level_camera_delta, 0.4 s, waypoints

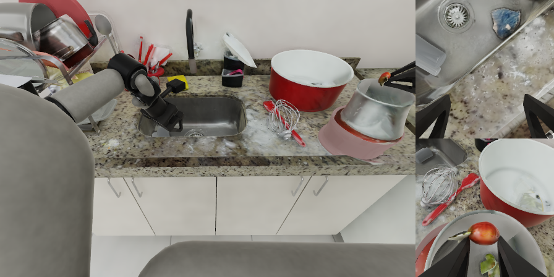R 503 304 515, -60 52 60, 65 -12 75, 28. L -125 440 495, 27 92 30, 77 -1 -63, 74. Base. Camera 532, -1 72 70, 100 2 0

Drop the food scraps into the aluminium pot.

R502500500500500500494 L498500500500500500499 B500500500
